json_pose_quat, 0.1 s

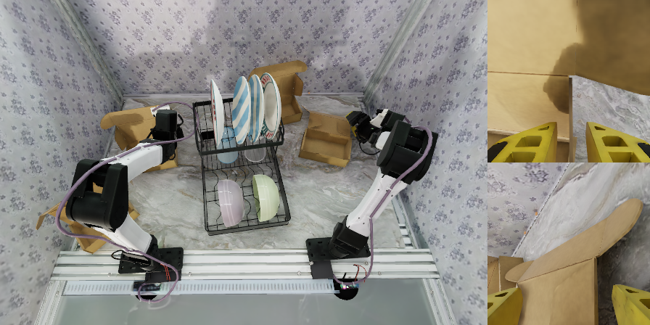R 479 -471 63, 85 24 -47, -27 -55 -79, 61. L 449 262 129, 80 22 -56, 25 -97 -3, 17. Camera -141 9 852, 50 -3 -86, -6 -100 -1
{"right": {"position": [0.479, -0.471, 0.063], "rotation": [0.328, -0.785, 0.341, -0.399], "gripper": 0.061}, "left": {"position": [0.449, 0.262, 0.129], "rotation": [0.072, -0.876, -0.102, -0.465], "gripper": 0.017}}

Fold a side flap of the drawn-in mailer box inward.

{"right": {"gripper": 0.060}, "left": {"gripper": 0.016}}
